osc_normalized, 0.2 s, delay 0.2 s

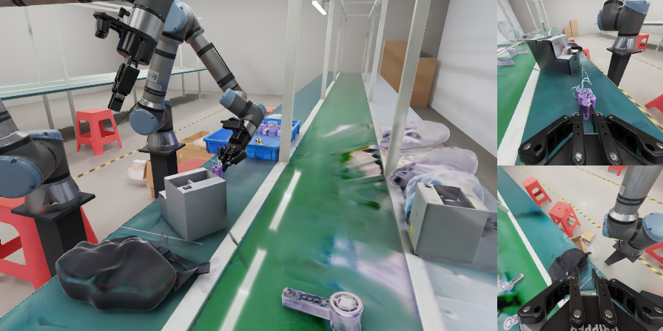R 330 -350 349, -21 -44 -87, -74 65 -15, 31. L 416 63 52, -21 -80 -56, -96 29 -5, 17. Camera 835 -917 477, -29 89 -36, 95 31 1

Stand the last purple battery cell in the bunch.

[0.000, 0.000, 0.000, 0.000, 0.000, 0.000, 0.28, 0.007, 0.017, 0.005, 0.000, 0.000, 0.000, 0.27]
